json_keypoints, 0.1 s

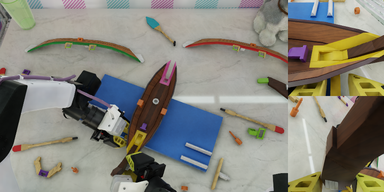R 148 59 77, 65 67 -36, 67 -27 69, 32. L 229 68 38, -34 -80 -49, -92 40 0, 25. Camera 12 2 714, 46 3 -89, 1 -100 -2
{"right": {"points": [70.0, -21.4, 120.7, 130.2, 66.1, 59.0, 165.2, 51.9, 95.3]}, "left": {"points": [270.8, 164.4, 96.5, 208.9, 77.0, 37.9, 249.8, 59.4, 38.0]}}

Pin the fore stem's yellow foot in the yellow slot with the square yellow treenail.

{"right": {"points": [70.1, -21.4, 120.9, 141.0, 61.7, 70.2, 154.4, 56.3, 84.1]}, "left": {"points": [271.4, 166.4, 95.7, 210.9, 78.1, 37.0, 252.4, 60.9, 37.2]}}
